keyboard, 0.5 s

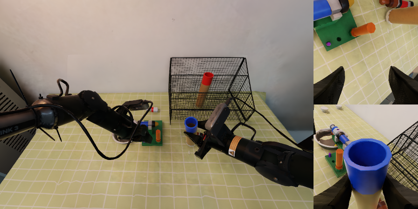R 110 389 251, -61 43 66, 62 -26 74, 40. L -60 417 232, 55 83 3, 78 -50 -38, 58. Camera 548, -2 73 69, 100 2 0

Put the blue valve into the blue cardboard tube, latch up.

R> d24 r60 s5 i35 q4 l22 x40 L> a37 f1 w59 i18 e34 j8 x11
